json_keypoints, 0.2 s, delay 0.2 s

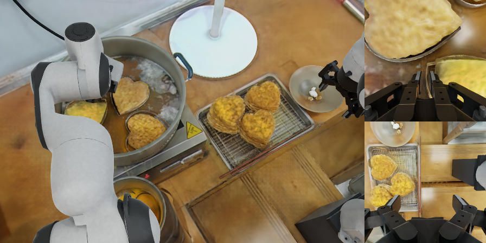R 322 -372 426, -4 -1 -100, -100 1 4, 85. L 760 155 257, 7 8 -99, -75 66 0, 14. Camera 196 171 1182, 34 -20 -92, -51 -86 0
{"right": {"points": [326.5, -371.3, 545.6, 374.5, -372.9, 423.7, 269.6, -371.7, 427.7]}, "left": {"points": [752.0, 145.9, 376.0, 747.7, 166.6, 256.7, 773.2, 144.3, 256.7]}}

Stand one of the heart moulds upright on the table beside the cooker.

{"left": {"points": [751.0, 147.6, 369.1, 746.7, 168.3, 249.8, 772.3, 146.0, 249.8]}}
